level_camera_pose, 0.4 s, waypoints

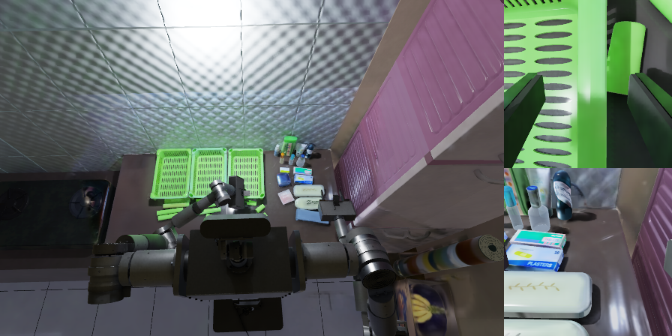R 382 1257 521, 0 35 94, 100 -2 1, 80. L -30 1361 541, 42 89 18, 1 19 -98, 41. Camera 1419, 0 89 46, 100 0 0
R596814380500535594600498501080 L493840385542589518501519402041

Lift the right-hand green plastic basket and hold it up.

L493845385542589518501519402040
